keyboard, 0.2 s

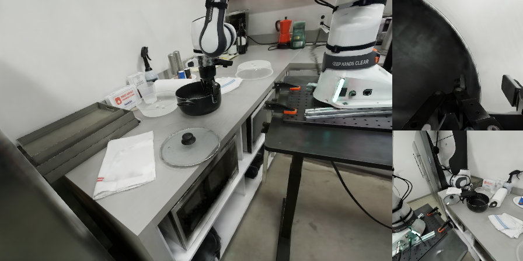R 7 389 855, 2 100 -2, 44 -2 -90, 50. Camera 472, -10 54 84, 98 18 0

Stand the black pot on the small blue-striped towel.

> r1
